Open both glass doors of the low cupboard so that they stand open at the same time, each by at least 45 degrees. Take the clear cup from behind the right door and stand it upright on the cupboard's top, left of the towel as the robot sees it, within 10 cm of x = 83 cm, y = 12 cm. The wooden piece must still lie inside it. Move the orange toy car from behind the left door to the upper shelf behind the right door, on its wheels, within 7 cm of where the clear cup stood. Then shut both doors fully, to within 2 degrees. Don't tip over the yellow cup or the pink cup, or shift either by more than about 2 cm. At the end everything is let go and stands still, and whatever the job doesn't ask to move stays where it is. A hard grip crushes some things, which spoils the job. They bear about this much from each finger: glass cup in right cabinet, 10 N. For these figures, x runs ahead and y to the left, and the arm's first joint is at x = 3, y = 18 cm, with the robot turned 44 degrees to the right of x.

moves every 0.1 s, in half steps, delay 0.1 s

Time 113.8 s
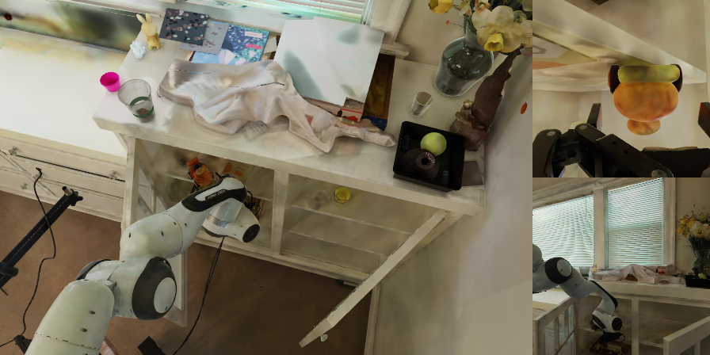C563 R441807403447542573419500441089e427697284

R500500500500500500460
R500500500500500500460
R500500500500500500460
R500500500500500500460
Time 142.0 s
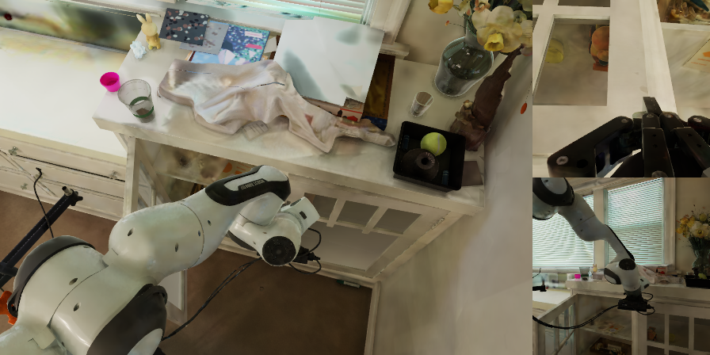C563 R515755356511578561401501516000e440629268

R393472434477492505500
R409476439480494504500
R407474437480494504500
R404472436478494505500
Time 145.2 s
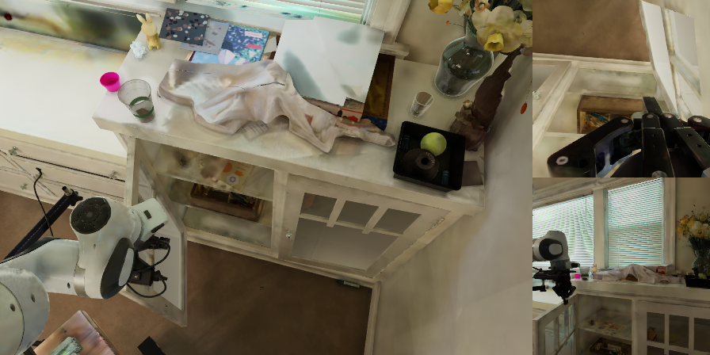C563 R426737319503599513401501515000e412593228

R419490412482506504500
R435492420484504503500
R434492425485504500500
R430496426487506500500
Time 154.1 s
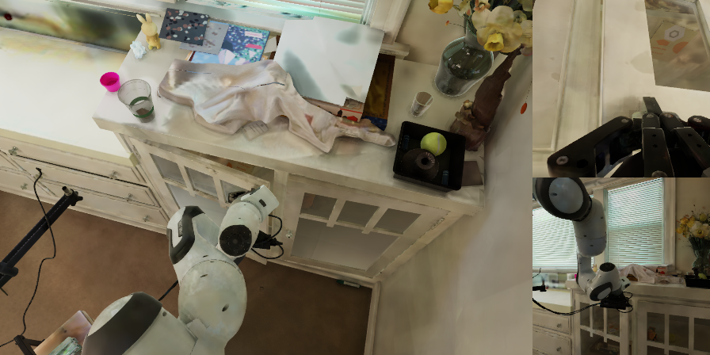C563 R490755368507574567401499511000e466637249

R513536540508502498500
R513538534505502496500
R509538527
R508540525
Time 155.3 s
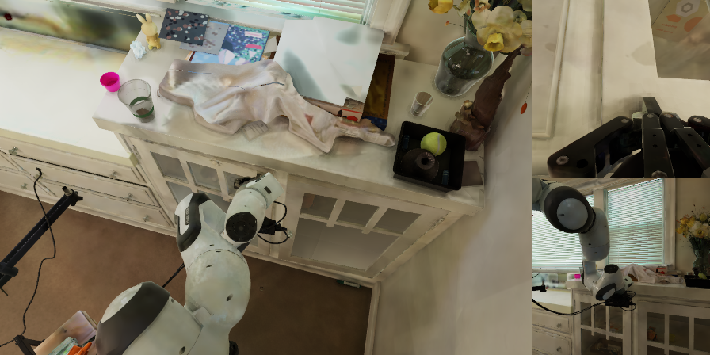C563 R493755379508570571401499512000e467644253

R501544504
R501542504
R501540504
R501540504
R501540504
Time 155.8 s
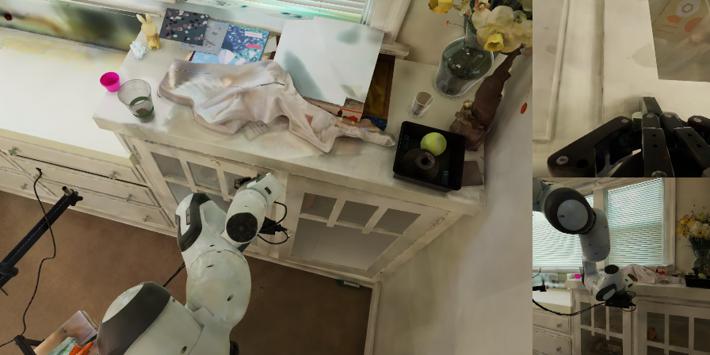C563 R493755379508571570401499512000e467645253

R501536504
R499526504
R500500500500500500500
R500500500
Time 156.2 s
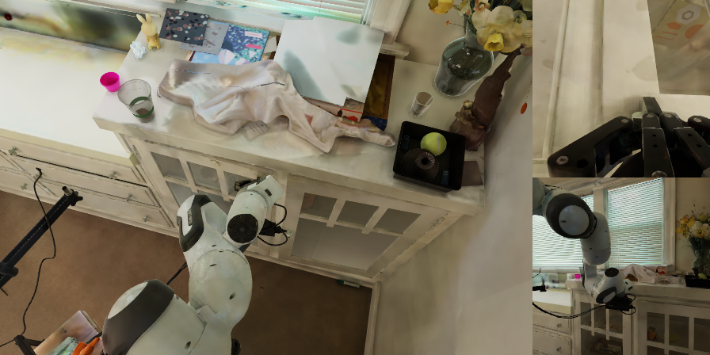C563 R493760379507571570401498512000e467647254

R499496498
R499496498
R493482473500502500500
R487468447497504499500
R487468445
R481456422
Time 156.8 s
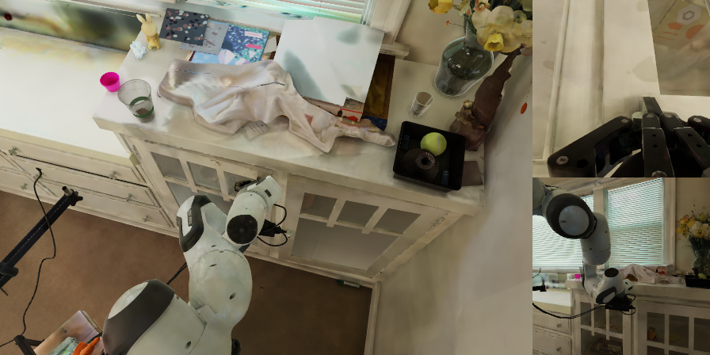C563 R493759378508571570401499513000e467647254

R475446403496506499500
R474446399496506501500
R469446397494506502500
R468450401494506502500
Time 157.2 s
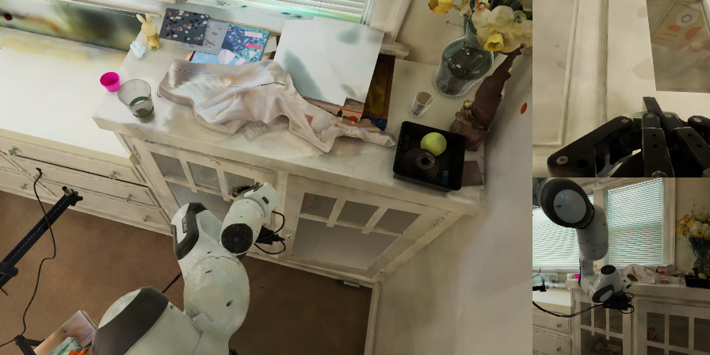C563 R493755371510571570401500515000e467640250

R469454409494506502500
R470458419494506500500
R473464429496504499500
R475468436496504501500
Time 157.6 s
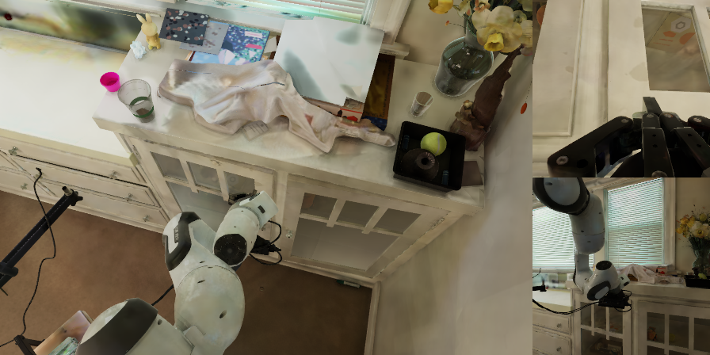C563 R491750363511572569401500516000e466633245

R478472444496504501500
R481474447496504501500
R482474449
R482474449
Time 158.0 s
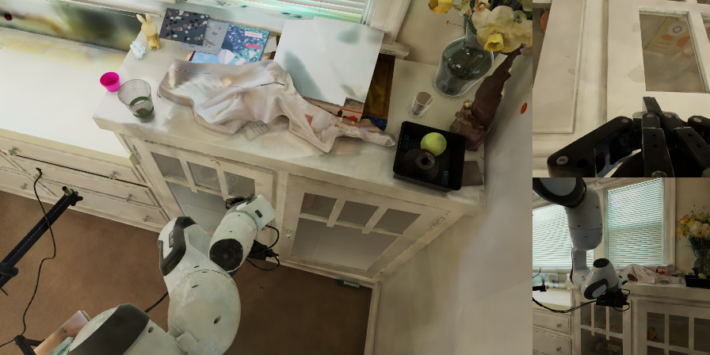C563 R490748359511572568401500517000e465630243

R482472449
R483476455
R485478461
R485482467
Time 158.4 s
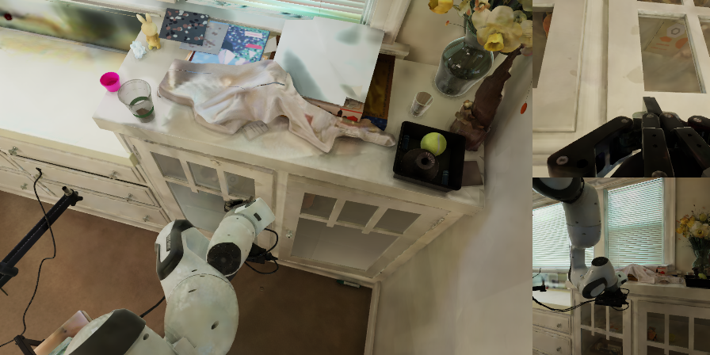C563 R489747356511573568401500517000e464628242

R486482469
R486484471
R486482471
R487486473
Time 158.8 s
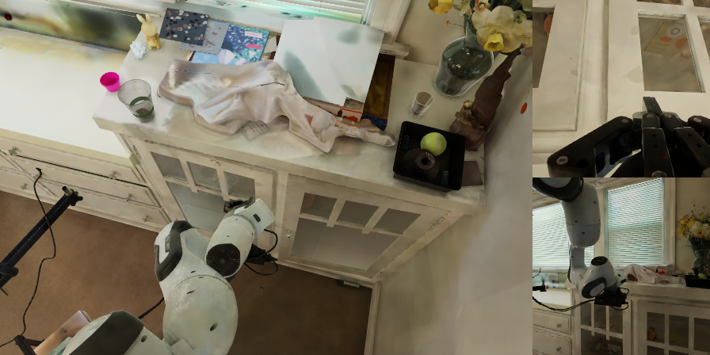C563 R489746356512572568402500517000e464627241

R486492477
R489498485
R494502494
hold
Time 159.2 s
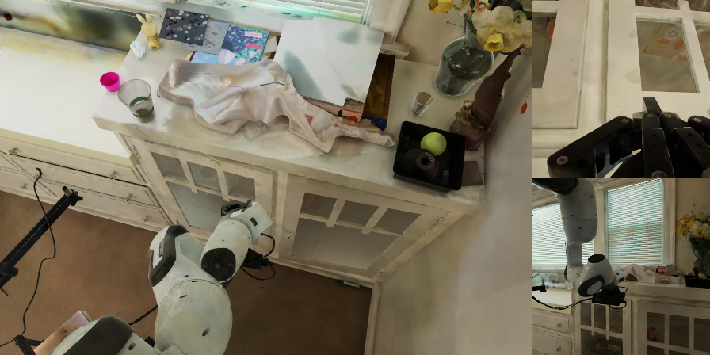C563 R487745352512573567402500518000e462624239

R502502506
R504502507
R504502507
R504502507
R504502507
R504502507
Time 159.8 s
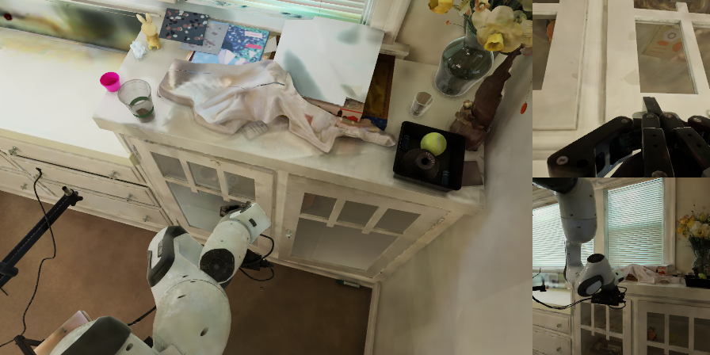C563 R487745352512573567402500518000e462624239

R502502508
R502502506
R500504506
R499504504
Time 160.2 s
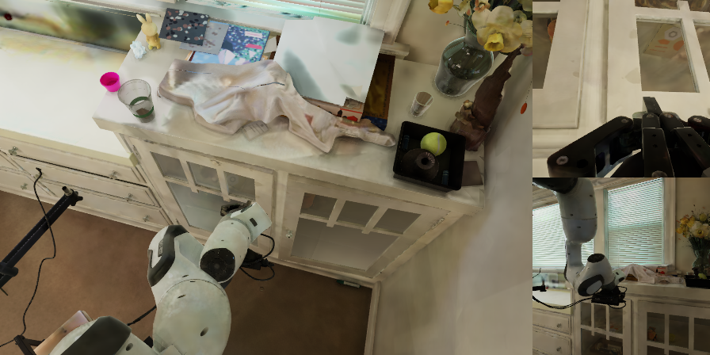C563 R487744352512573567402500518000e462624239

R499506504
R499506503
R499504503
hold
R500500500499500498540
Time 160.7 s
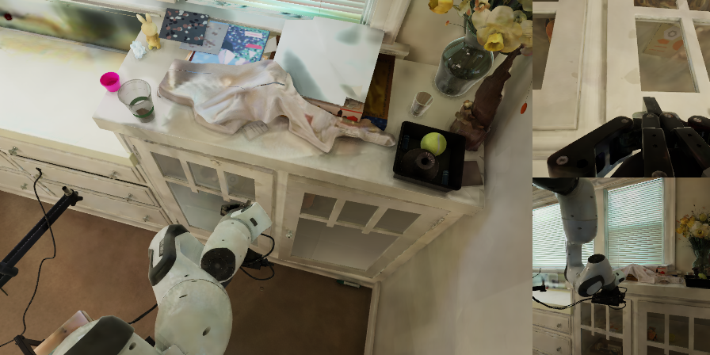C563 R487745353512573567402499518000e462624239

R502500499499500498540
R501500497499502498540
R501500497499502498540
R503500497499502498540
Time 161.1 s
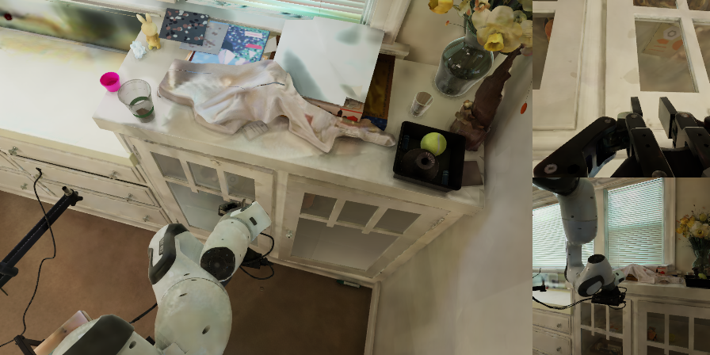C563 R487745353512573567402499518028e462624240

R503500495499500498540
R503500495499500498540
R503498495500500500537
R501498497500500500528
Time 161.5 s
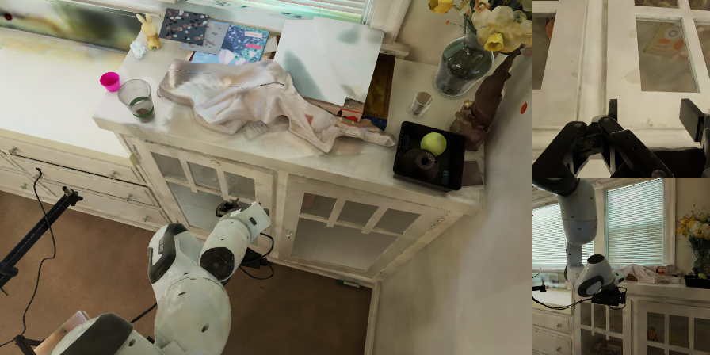C563 R487745353513573567402500519066e462625240

R499498498500500500518
R499498498500500500509
hold
hold
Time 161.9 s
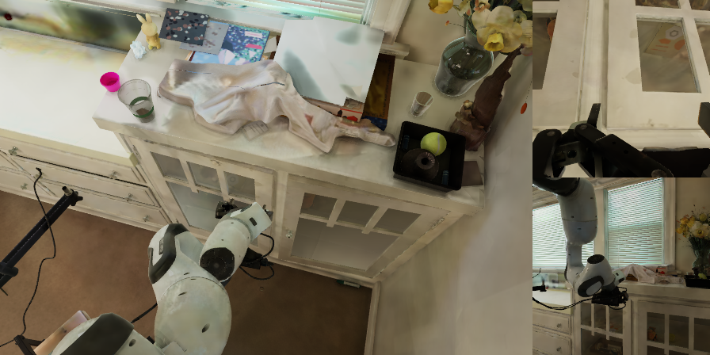C563 R487745353513573567402500519089e462624240

hold
hold
hold
hold
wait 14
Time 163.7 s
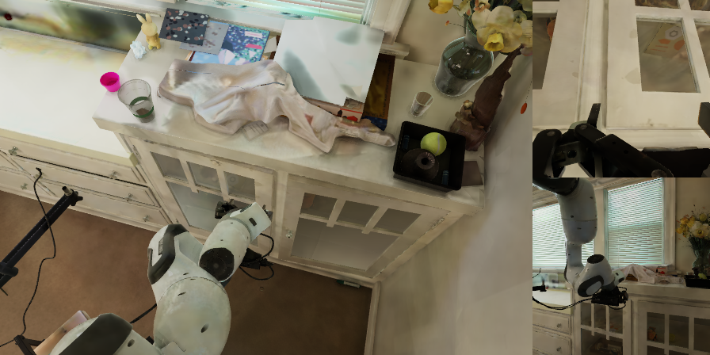C563 R487745353513573567402500519089e462624240

hold
hold
hold
hold
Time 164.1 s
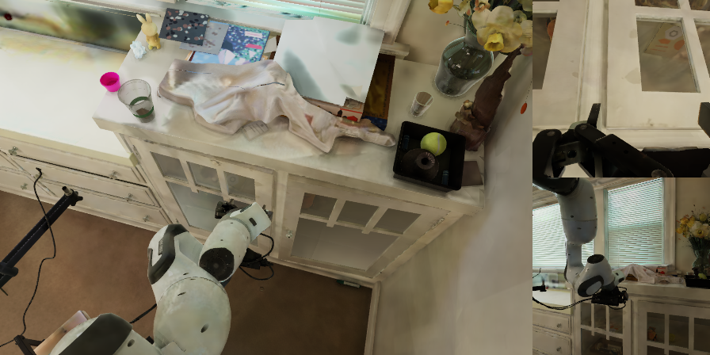C563 R487745353513573567402500519089e462624240

hold
hold
hold
hold
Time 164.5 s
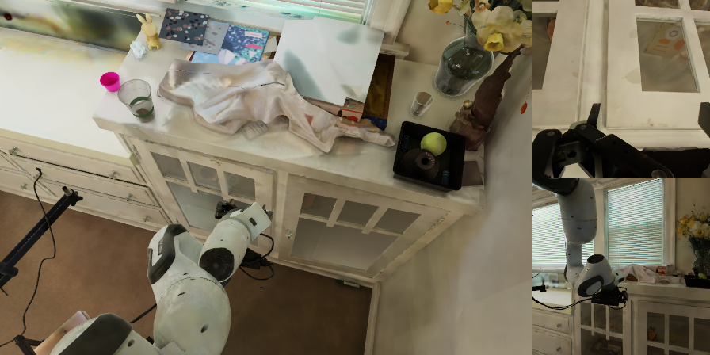C563 R487745353513573567402500519089e462624240

done
